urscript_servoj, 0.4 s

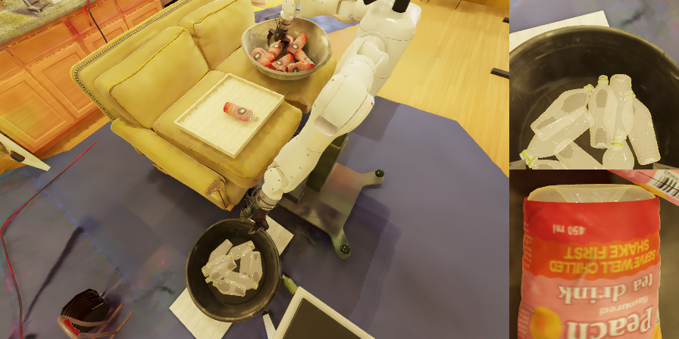R joints -31 -45 32 -54 -26 0 68, 585 -398 262, 29 -3 -96, 96 8 29, 84. L joints 74 17 -1 -92 -150 -12 8, 142 708 204, 25 47 -85, 90 -44 2, 55. Camera -50 938 1127, 28 -44 -85, -86 -50 -2
servoj([-0.5359, -0.7873, 0.5593, -0.9486, -0.4540, 0.0037, 1.1784]) # right
rq_move(4) # right
servoj([1.2969, 0.2890, -0.0128, -1.6112, -2.6133, -0.2092, 0.1410]) # left
rq_move(90) # left

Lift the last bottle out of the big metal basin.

servoj([-0.5403, -0.8647, 0.5414, -0.8033, -0.4721, -0.0375, 1.1093]) # right
rq_move(31) # right
servoj([1.3162, 0.3955, 0.0301, -1.7421, -2.4967, -0.2484, -0.0693]) # left
rq_move(87) # left
